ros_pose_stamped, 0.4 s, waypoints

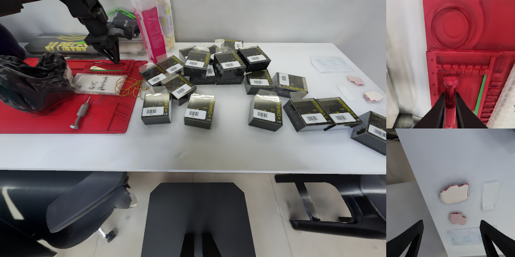R 495 -557 82, 17 -2 -99, 14 99 1, 71. L 676 316 23, 0 -1 -100, -100 -2 0, 13. Base. Camera 220 24 299, 49 0 -87, 0 -100 0
right_pose: {position: {x: 0.4946, y: -0.5574, z: 0.0821}, orientation: {x: 0.072, y: 0.994, z: -0.003, w: 0.086}}
right_gripper: {position: 0.0714}
left_pose: {position: {x: 0.6759, y: 0.3156, z: 0.0226}, orientation: {x: 0.714, y: -0.700, z: 0.003, w: 0.002}}
left_gripper: {position: 0.0131}
base: {forward: 0.0000, left: 0.0000, turn_left: 0.000}

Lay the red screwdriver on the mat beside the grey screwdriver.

right_pose: {position: {x: 0.4951, y: -0.5567, z: 0.0817}, orientation: {x: 0.071, y: 0.994, z: -0.003, w: 0.086}}
right_gripper: {position: 0.0720}
left_pose: {position: {x: 0.6536, y: 0.3149, z: 0.0631}, orientation: {x: 0.668, y: -0.744, z: -0.009, w: 0.000}}
left_gripper: {position: 0.0056}
